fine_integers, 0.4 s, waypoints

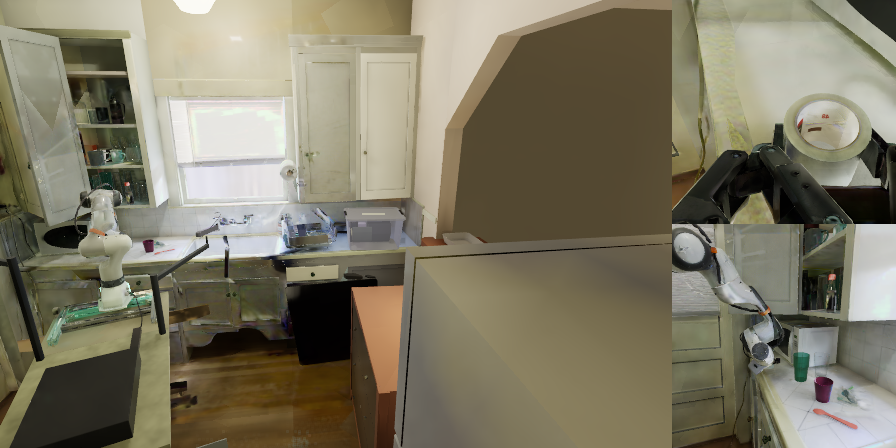R 648 236 54, 51 73 -46, 83 -56 2, 56. Camera -2258 -447 1061, 88 -37 -31, -39 -92 0
64797,23585,5406,-20624,-11041,-12724,5636

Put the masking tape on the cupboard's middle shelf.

66417,17157,22462,-21103,-10470,-12715,1579
